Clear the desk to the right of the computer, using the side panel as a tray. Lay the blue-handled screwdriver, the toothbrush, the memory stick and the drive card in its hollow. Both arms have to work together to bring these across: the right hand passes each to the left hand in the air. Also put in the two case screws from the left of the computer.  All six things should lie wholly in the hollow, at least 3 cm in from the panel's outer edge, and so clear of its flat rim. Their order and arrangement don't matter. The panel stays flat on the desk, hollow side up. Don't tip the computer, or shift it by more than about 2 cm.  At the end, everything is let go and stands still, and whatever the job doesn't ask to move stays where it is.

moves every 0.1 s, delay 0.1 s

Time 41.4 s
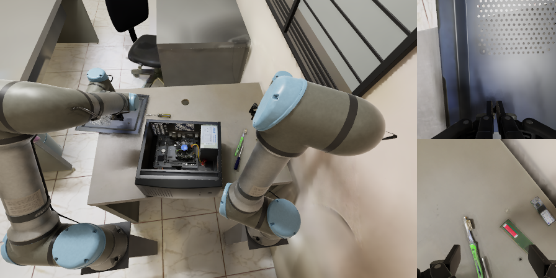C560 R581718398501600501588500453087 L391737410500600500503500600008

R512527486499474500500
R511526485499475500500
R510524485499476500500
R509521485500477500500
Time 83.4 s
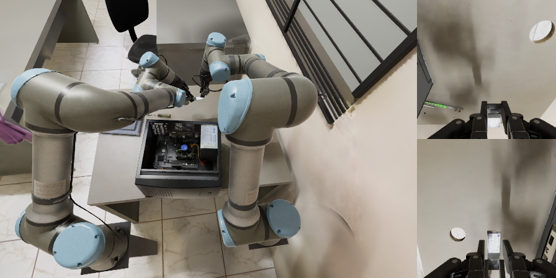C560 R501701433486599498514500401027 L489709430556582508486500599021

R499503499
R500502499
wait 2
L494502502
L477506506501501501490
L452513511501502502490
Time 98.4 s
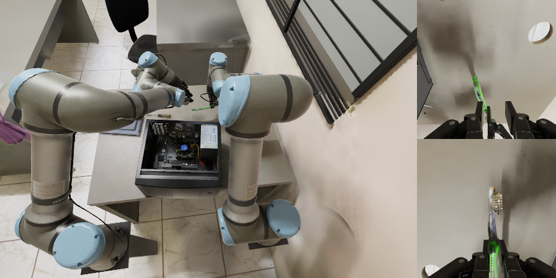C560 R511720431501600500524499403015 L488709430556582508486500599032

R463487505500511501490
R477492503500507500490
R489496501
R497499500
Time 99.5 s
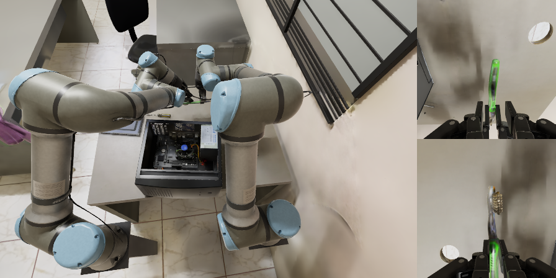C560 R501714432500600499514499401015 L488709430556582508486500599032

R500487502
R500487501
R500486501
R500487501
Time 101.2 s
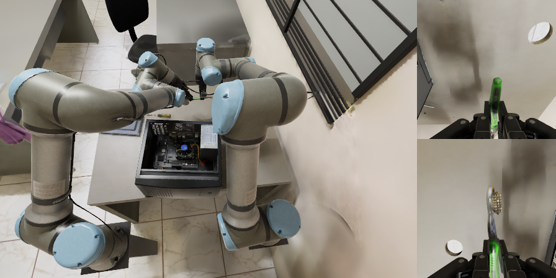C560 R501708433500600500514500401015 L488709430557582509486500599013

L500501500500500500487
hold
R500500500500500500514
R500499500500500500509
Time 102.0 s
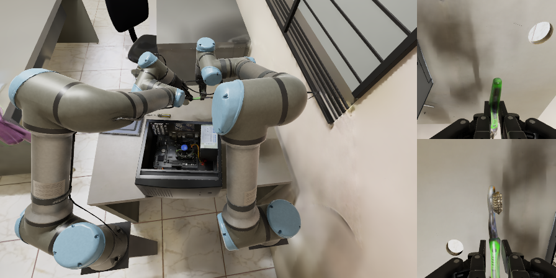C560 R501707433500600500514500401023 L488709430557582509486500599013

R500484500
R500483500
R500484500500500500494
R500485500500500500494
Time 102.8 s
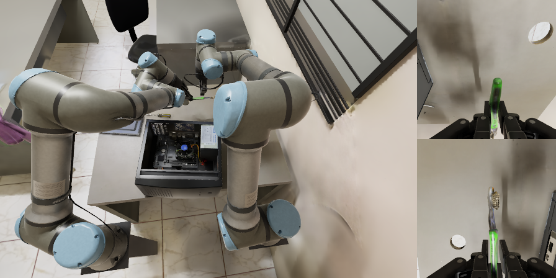C560 R501699433500600500514500401017 L488709430557582509486500599013

L495501502
L481505509500501501490
L458511518500502503490
L435516526500503504490
L416521529500503504490
L400524529500504503490
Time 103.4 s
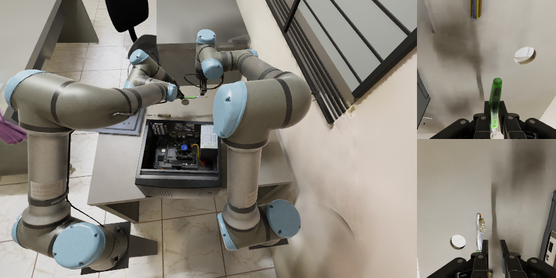C560 R501699433500600500514500401017 L472714437554584507489499599013

L388526525500504502490
L380527517499505501490
L375527509499505500490
L375525500499505499490
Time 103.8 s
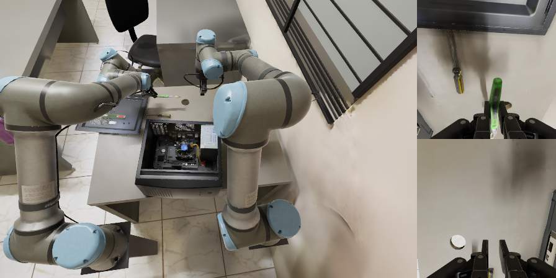C560 R501699433500600500514500401017 L430723444552585503495500600013

L380523492500505498490
L390520485500504497490
L404517481500504497490
L420513480500502497490
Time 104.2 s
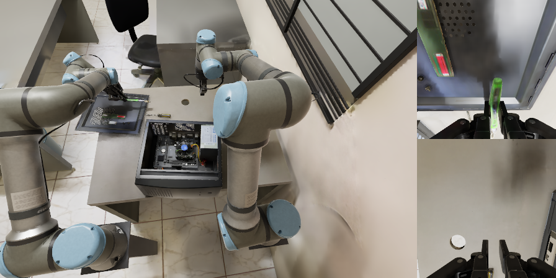C560 R501699433500600500514500401017 L388732440555584499501501600013

L440509482501502497490
L462506488
L484502495
L496500499
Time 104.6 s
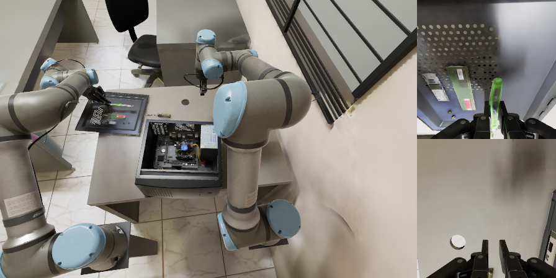C560 R501699433500600500514500401017 L368735434557582498503500600013

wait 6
R502501499
R507504497500498500500
R514507495500495500500
R521510492501491500500
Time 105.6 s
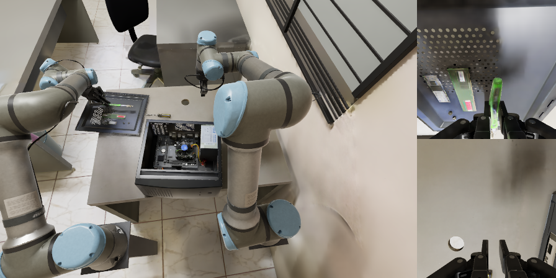C560 R504701432500600499517499401017 L367735434557582498503500600013

R527513489501489500500
R533517485501487500500
R538520481500485500500
R541522477500483500500
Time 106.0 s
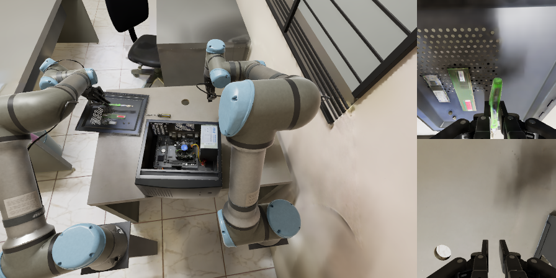C560 R513707427500600500530500405017 L367735434557582499503500600013

R543523472500482500500
R543524468501481500500
R543525463501480500500
R542524460501479500500
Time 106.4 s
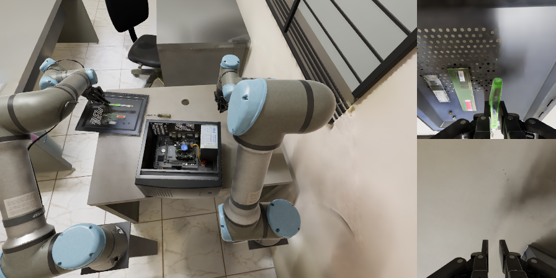C560 R531718415500600500554499416017 L367735434557582499503500600013

R540523456500479500500
R537522454500479500500
R534521452500479500500
R530519451501480500500
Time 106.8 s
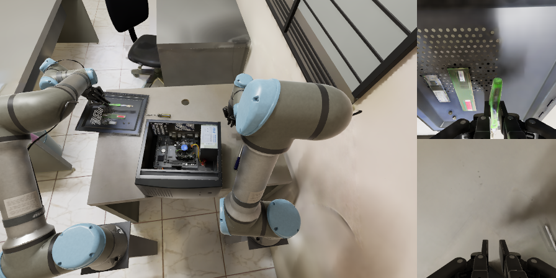C560 R544726400500600499572499431017 L367735434557582499503500600013

R526517452501481500500
R522515453501482500500
R518513457500483500500
R514510461500485500500
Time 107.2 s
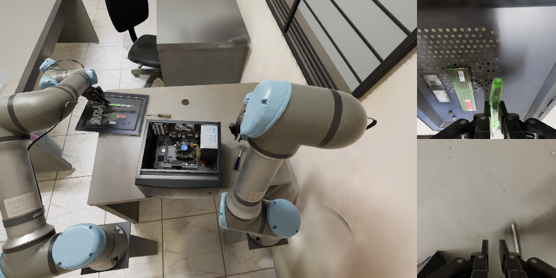C560 R554733380500600500588500453017 L367735434557582499503500600013

R510508466500488500500
R508506472501490500500
R505504480501493500500
R503502489501495500500
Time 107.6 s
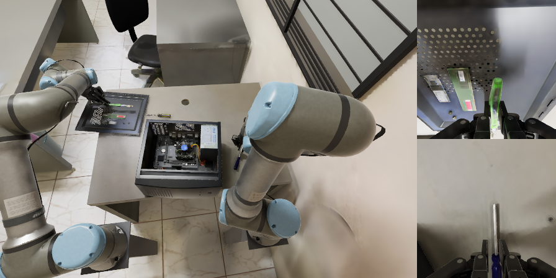C560 R557736368500600500594500466017 L367735434557582499503500600013

R501500496
hold
hold
R501499502
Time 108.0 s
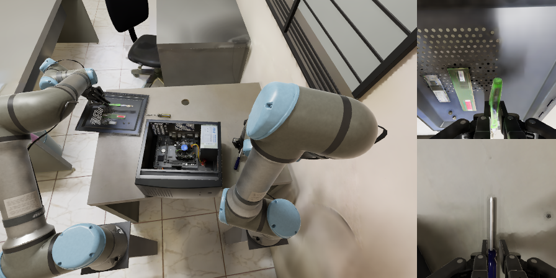C560 R558736367500600500594500467017 L367735434557582499503500600013

R501499502
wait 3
R499505502
R499511503
R499511501
R499512501
R499513501
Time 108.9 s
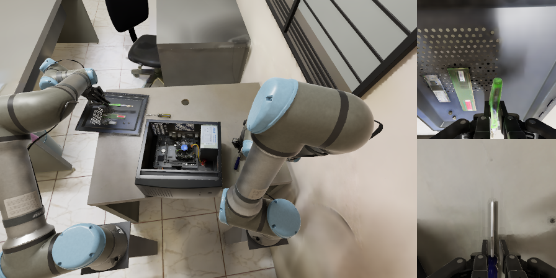C560 R558739369500600501595500467017 L367735434557582499503500600013

R499512500
R499508499 L500505500
R499507499 L500511500
R499508498 L500516500
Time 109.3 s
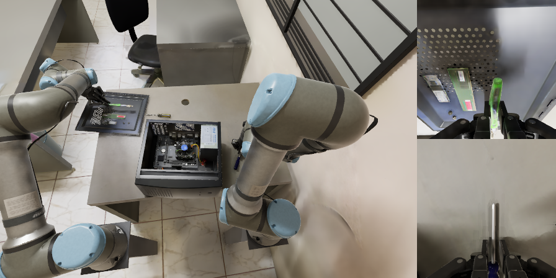C560 R558743369500600501595500467017 L367736434557582499503499600013

R499506498 L500518499
R499504498 L500513499
R499503499499501500482 L500511499
R500503499499501500482 L500511499
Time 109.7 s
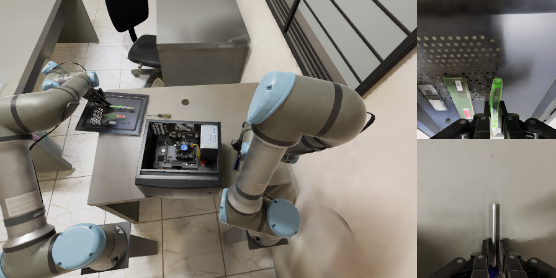C560 R558744369500600501594500467017 L367740434557582499503499600013

R500502499499501500483 L500510499499500500514
R500501498500500500495 L500508499499500500511
R500501499500500500495 L500505499499500500511
R500501499500500500495 L501504500
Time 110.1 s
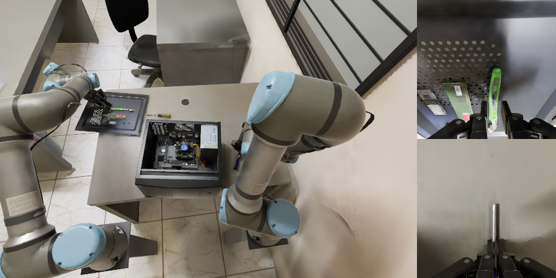C560 R558744369500600500594500467004 L367742434557582498503500600023

R500497499 L501498500
R500493499 L501494500
R500487500 L501488499
R500484500 L500484500
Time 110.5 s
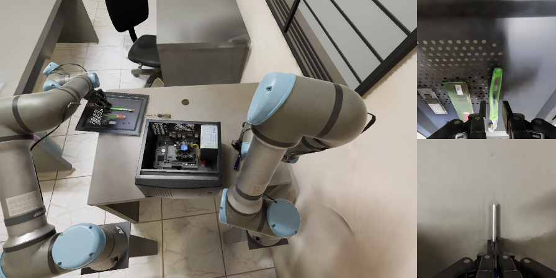C560 R557743368500600500594500467004 L367740434557582498503500600024

R500486501 L500487501
R500487501 L500488500500500500514
R500486501 L500486501501500500514
R500487501 L500487501501500500513
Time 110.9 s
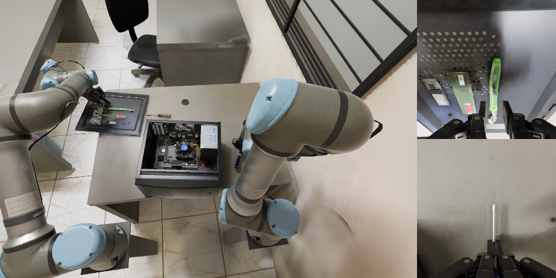C560 R557738368500600500594500467004 L367736434557582498503500600031

R500493501 L501494500
L501498500
hold
hold
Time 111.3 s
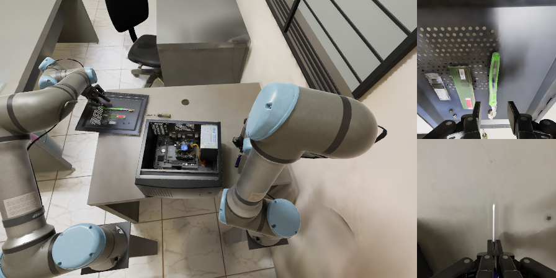C560 R558736369500600500594500466004 L367734434557582499503500600038

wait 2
L506498502
L522496508500500501500
L547492514499499502500
L572489519499497504500
L592485520500496504500
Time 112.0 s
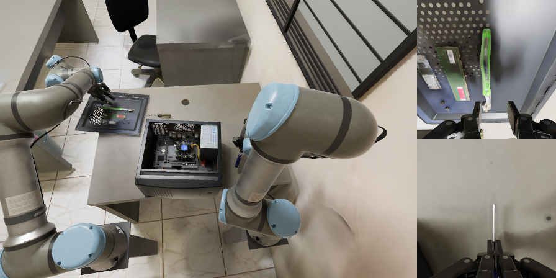C560 R558736369500600500594500466004 L378732438556583499502500600038

L609481517500496504500
L621478511500495502500
L628475502500495501500
L629474492501494500500
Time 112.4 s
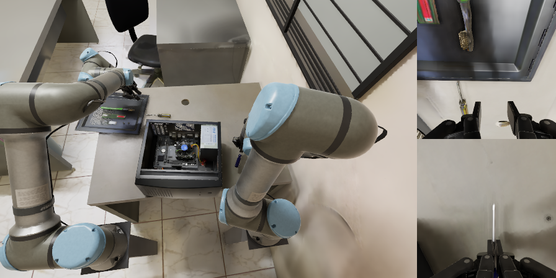C560 R557736369500600500594500466004 L424723444552585503495500600038

L626472483501495499500
L617474475501495498500
L603475471500496497500
L585479470500496496500
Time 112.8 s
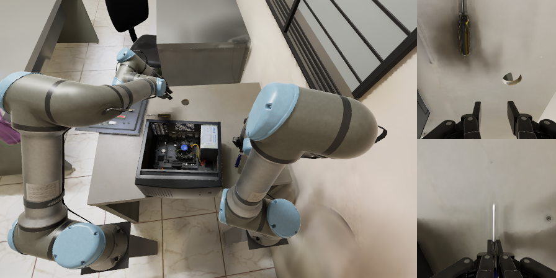C560 R557736369500600500594500466004 L468713437554584507488499599038

L563484474499497497500
L538491482
L516496492
L504499498
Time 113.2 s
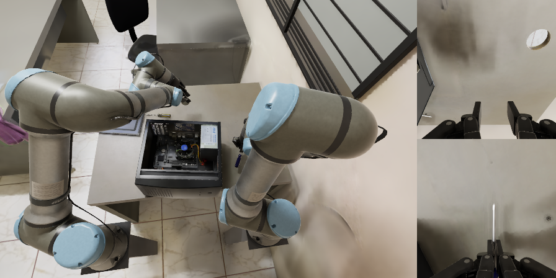C560 R557736369500600500594500466004 L485709430556582508486500599038

hold
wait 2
R501499505500502500495
R502496521500507500495
R503493542500514500495
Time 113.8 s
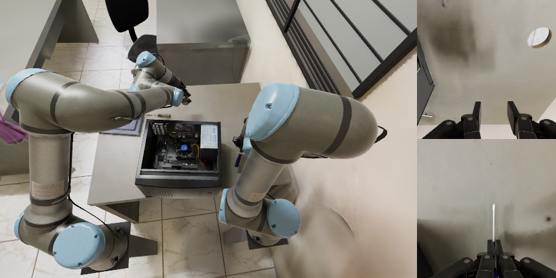C560 R558735370500600501594500465004 L486709430556582508486500599038

R502490560499519500495
R501487571499523500495
R499484576499525500495
R497483573500525500495
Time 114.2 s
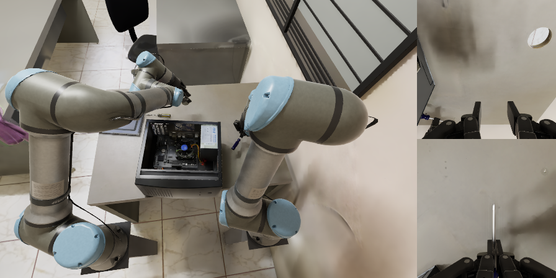C560 R558731393500600500582500443004 L486709430556582508486500599038

R495484564500522501495
R495488550500518501495
R497493531499512501495
R498498513499506500495
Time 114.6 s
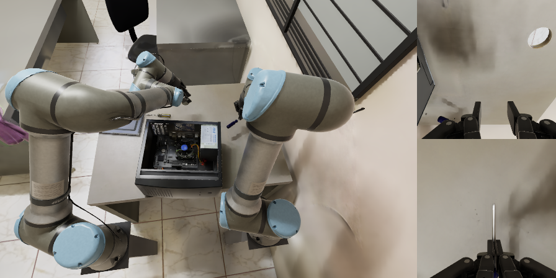C560 R556724417500600501563501422004 L486709430556582508486500599038

R499501502
R499502499
R500502499
R500502499
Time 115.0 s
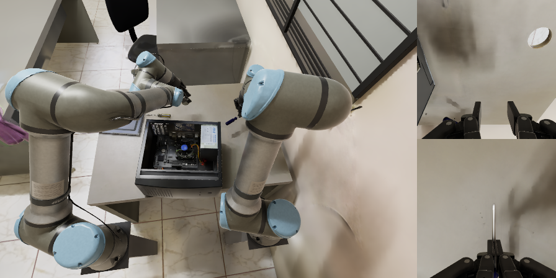C560 R556724417500600500561500421004 L486709430556582508486500599038

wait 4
R497500501
R489498506500503500495
R476496514500508500495
R463494520500512500495
R451494523500515500495
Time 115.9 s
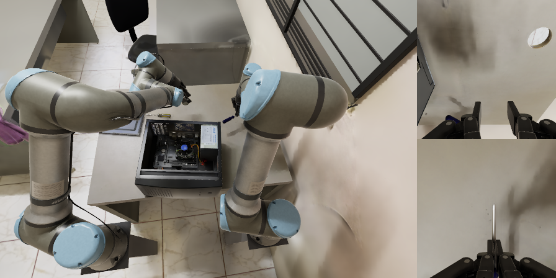C560 R551724420500600500556500417004 L486709430556582508486500599038

R442493524500516500495
R435492523500518500495
R432492520500518500495
R432492516500518500495
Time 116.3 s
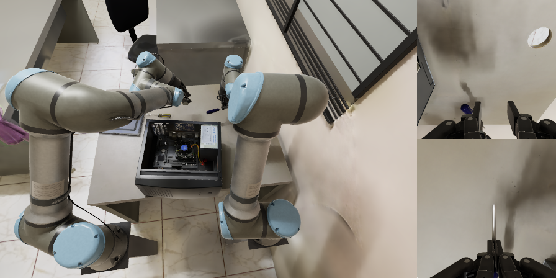C560 R526721429500600500535500406004 L486709430556582508486500599038

R436493512500516500495
R444494508500514500495
R456496504500511500495
R472497502500507500495
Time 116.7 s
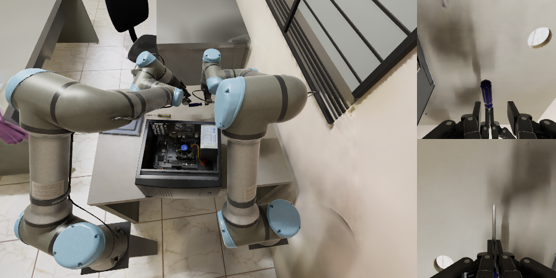C560 R506719432500600500519500402004 L486709430556582508486500599038

R488498501500503500495
R497499501
hold
hold
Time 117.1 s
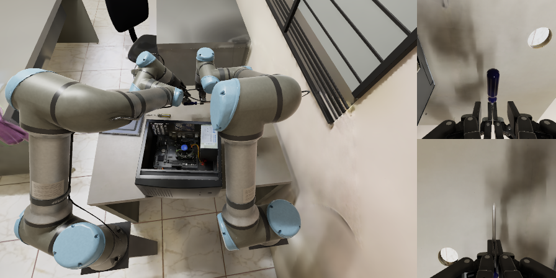C560 R501718432500600500514500401004 L486709430556582508486500599038

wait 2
R500494500
R500489500
R500484500
R500482501
R500482501
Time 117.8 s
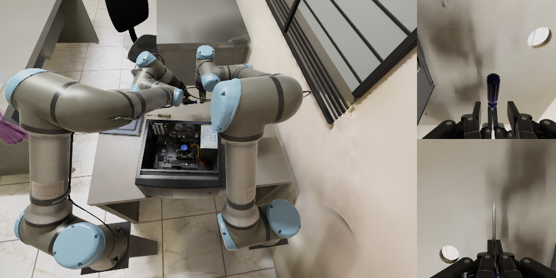C560 R501714432500600499514499401004 L486709430556582508486500599038

R500482501
R500482501
R500482501
R500487501
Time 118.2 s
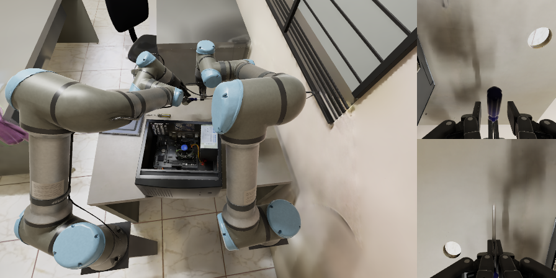C560 R501709432500600499514499401004 L486709430556582508486500599038

R500493501
R500497500
R500498500
R500498500
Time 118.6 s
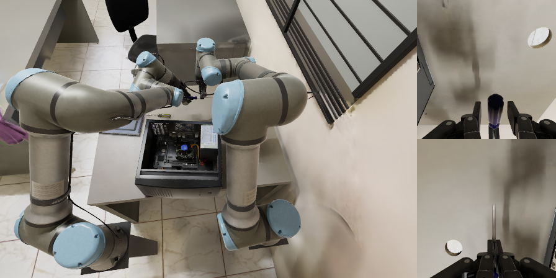C560 R501707432500600499514499401004 L486709430556582508486500599038

hold
hold
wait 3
L500500500501500499463
L500500500501500499463
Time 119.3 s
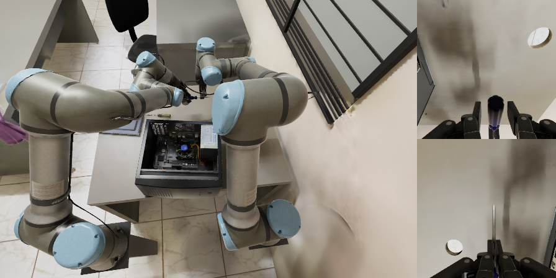C560 R501707432500600500514500401004 L486709430556582508486500599038

L500500500500500499463
L499500500500500500480
L499500501500500500480
L499501501500500500480
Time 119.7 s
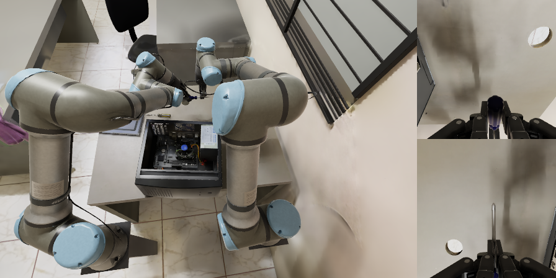C560 R501707432500600500514500401004 L486709430557582508486500599021

hold
hold
hold
hold
R500500500500500500540
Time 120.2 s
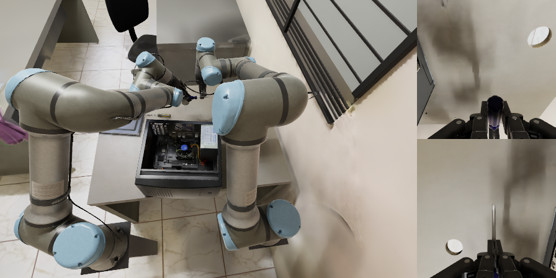C560 R501707432500600500514500401004 L486709430557582508486500599021

R500500500500500500540
R500500500500500500540
R500500500500500500535
R500494500500500500523
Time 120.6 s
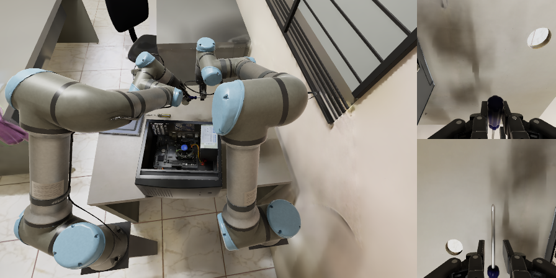C560 R501707432500600500514500401039 L485709430557582508486500599021

R500488500500500500511
R500482501
R500482501
R500484501500500500537
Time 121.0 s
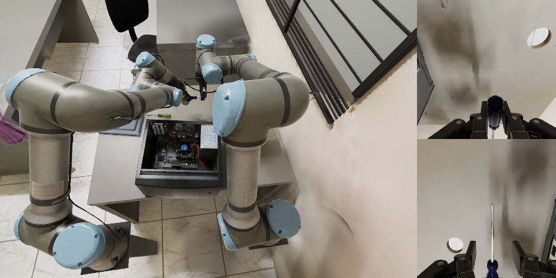C560 R501703432500600500514500401050 L485709430557582508486500599021

R500485500500500500537
R500490500500500500537
R500495500501500500525
R500499501501500500513
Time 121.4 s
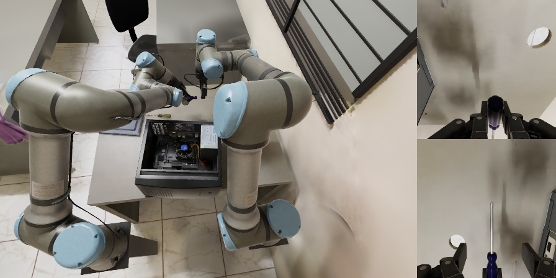C560 R501698432500600499514499401086 L485709430557582508486500599021

hold
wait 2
L495501503
L480505513501501501490
L457512527501502503490
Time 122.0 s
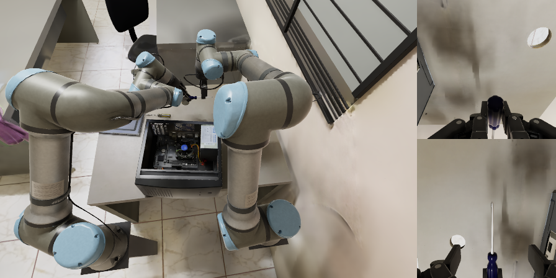C560 R502698432500600500514500401087 L484709431557582508486500599021

L432519539500503504490
L411524544500504504490
L392527544500504503490
L378528538500505502490
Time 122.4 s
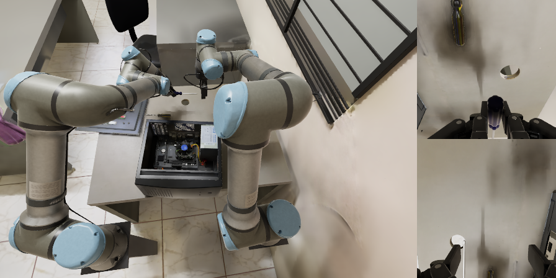C560 R501698432500600500514500401087 L454717446553585505491499600021

L368529529499505501490
L364529518499505500490
L366528506499505499490
L374525495499505497490
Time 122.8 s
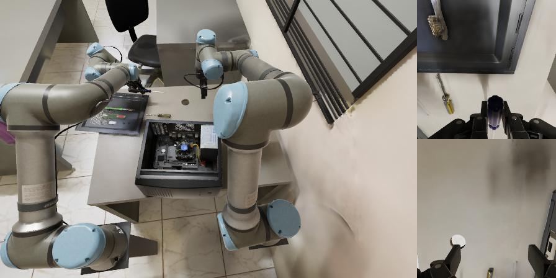C560 R501698432500600500514500401087 L411726453553585502497500600021

L387521487500504496490
L405517483500503496490
L429513483500502497490
L456508488
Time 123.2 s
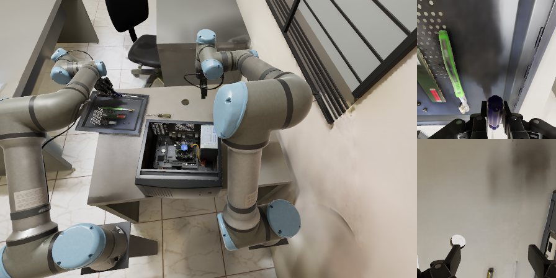C560 R501698432500600500514500401087 L369734448557582498503500600021

L481504494
L494501499
L498501500
hold
